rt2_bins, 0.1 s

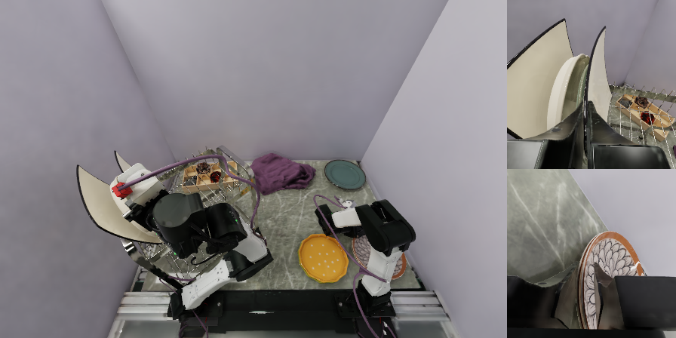R 274 -395 43, 25 -94 -22, -57 -33 75, 21. L 148 339 515, 61 79 6, 78 -62 9, 5. Camera -101 72 880, 67 2 -74, 0 -100 -3

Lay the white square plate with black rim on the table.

0 133 129 137 125 130 128 198 128 128 128 128 128 128 255
